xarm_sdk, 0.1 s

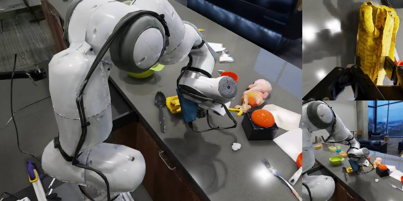R 502 170 64, 20 57 -80, 26 75 60, 43. Camera -50 -331 786, 40 60 -69, 83 -56 0
arm.set_servo_cartesian([502.0, 169.9, 63.5, 142.9, 0.1, 161.1])
arm.set_gripper_position(419)

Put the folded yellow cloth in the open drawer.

arm.set_servo_cartesian([508.9, 185.4, 154.7, 140.6, -0.1, 159.2])
arm.set_gripper_position(48)
